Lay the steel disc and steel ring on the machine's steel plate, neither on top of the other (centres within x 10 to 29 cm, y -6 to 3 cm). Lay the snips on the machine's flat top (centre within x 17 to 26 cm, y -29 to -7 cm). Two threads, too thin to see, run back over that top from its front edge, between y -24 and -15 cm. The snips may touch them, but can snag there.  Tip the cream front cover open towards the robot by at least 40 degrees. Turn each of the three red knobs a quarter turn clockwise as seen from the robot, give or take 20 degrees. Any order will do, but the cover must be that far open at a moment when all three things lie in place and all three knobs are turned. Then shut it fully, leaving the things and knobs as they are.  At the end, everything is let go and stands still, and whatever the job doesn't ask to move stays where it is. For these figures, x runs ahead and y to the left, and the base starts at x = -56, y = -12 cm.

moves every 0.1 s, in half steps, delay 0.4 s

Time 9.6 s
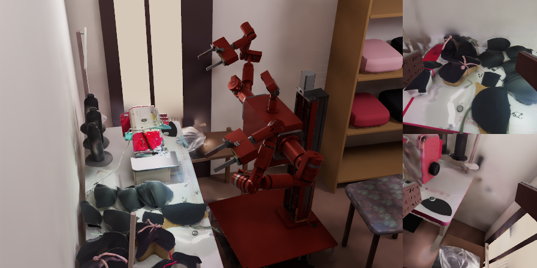C534 R508799876413535467456470585094e572820948 L514800650412537469467501594094e556830650 E489531

L485620478517486468477e508560487
L485622478518486470483e512562484
L485622476517484468488
L485622478517484468492
L485620478516484470500
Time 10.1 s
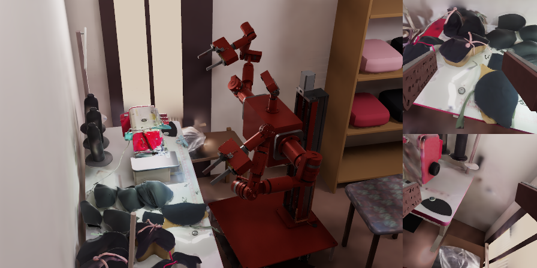C534 R508799876413535467456470585094e572820948 L511823646426558466457498590055e556840649 E489531

L485618478516486470500
L483600479513490480500e525544483
L480582481508494489500e527538480
L484558486503498494500
L487540490
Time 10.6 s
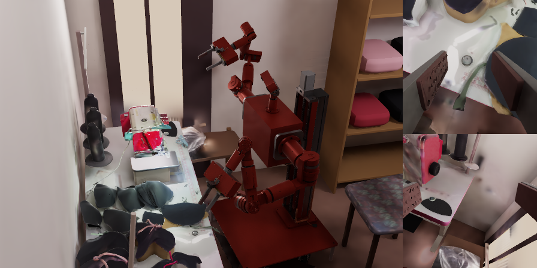C534 R508799876413535467456470585094e572820948 L506856639451581468444499583043e559856647 E489531

L493520495
L500504498
hold
hold
L487518492
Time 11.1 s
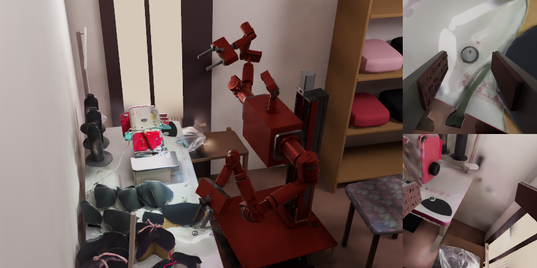C534 R508799876413535467456470585094e572820948 L503871636457585470441499581043e563864645 E489531

L474534484500500498500
L478536483
L482532487
L489524492
L498516498
L500506500498500500470
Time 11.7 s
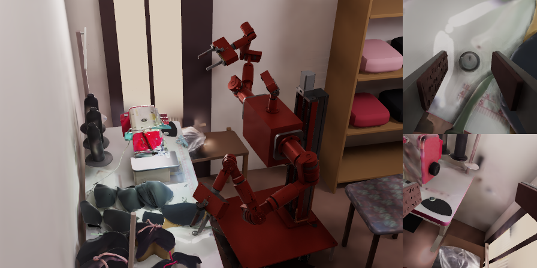C534 R508799876413535467456470585094e572820948 L499876633457585470441499581043e565867644 E489531

L500502500498500500471
L498502502502500500486
L500500502502500500489
L500500502500500500489
L500502502500500500489
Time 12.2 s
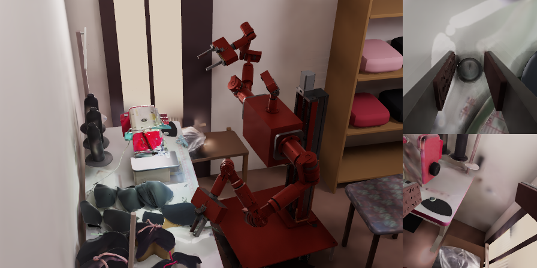C534 R508799876413535466455470584094e572820947 L498879631457584468441500581025e567869644 E489531

L501486504
L505472505
L514462512
L524460518
L522466517
L516474512
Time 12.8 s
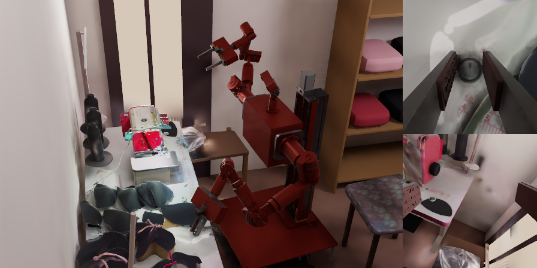C534 R508799876413535466455470584094e572820947 L498877632457585469441500581025e566868644 E489531

L507486507
L502496502
hold
hold
L491486519500506500490
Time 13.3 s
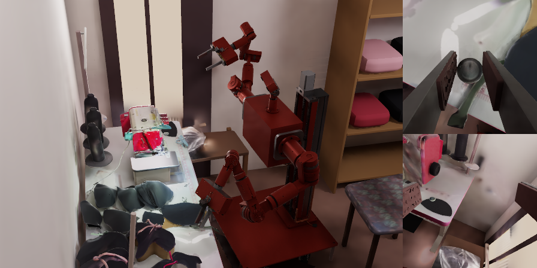C534 R508799876413535466455470584094e572820947 L503870636457585469441500581025e563863645 E489531

L485472536500514500490
L473450563500524502490
L464436584500530502490
L458438595500534502490
L457444601500536502490
L454460607500536502490
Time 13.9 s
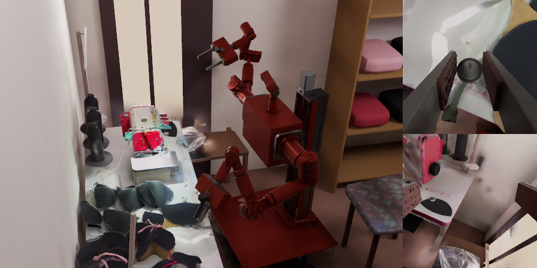C534 R508799876413535466455470584094e572820947 L500864644454585473449500586025e559858649 E489531

L454472611500534502490
L453478612500534502490
L453480614499536504490
L453480614502536502490e487468536
L453482613500534502490e489462535
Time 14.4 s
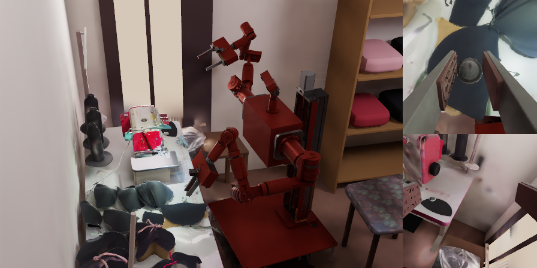C534 R508799876413535466455470584094e572820947 L488851672447584490480499598025e551846660 E489531

L456482607500532502490
L459484603500532502490
L463486586500526502490
L468490570500520502490
L459504557500514502490e499470520
